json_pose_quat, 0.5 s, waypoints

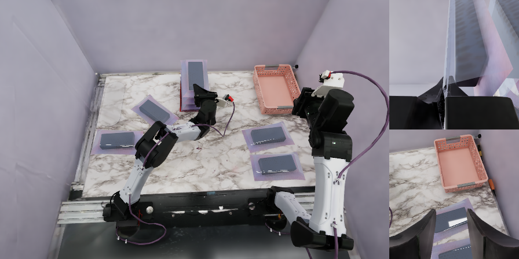R 282 -357 371, 94 -18 -30, -19 -98 0, 43. L 500 -4 199, 100 3 5, 5 2 -100, 2. Camera -148 45 959, 49 -3 -87, -4 -100 1
{"right": {"position": [0.282, -0.357, 0.371], "rotation": [0.056, 0.803, -0.074, 0.589], "gripper": 0.043}, "left": {"position": [0.500, -0.004, 0.199], "rotation": [0.525, -0.492, 0.484, -0.498], "gripper": 0.002}}

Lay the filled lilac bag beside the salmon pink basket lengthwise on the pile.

{"left": {"position": [0.511, 0.000, 0.197], "rotation": [0.525, -0.500, 0.476, -0.498], "gripper": 0.000}}
